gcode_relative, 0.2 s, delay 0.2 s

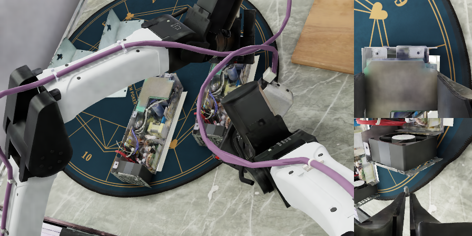R 265 -29 62, 45 55 -70, -12 -75 -65, 5. L 496 -17 53, 70 -6 -71, -8 -100 0, 68. Camera 5 -206 701, 42 36 -83, 19 -93 -31

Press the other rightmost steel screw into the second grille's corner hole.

T1 G91 G1 X4.5 Y-1.0 Z0.0 A0.1 B-0.1 C-0.2 S0.0
T2 G91 G1 X-1.1 Y-1.5 Z-0.9 A0.0 B0.2 C-0.2 S55.1
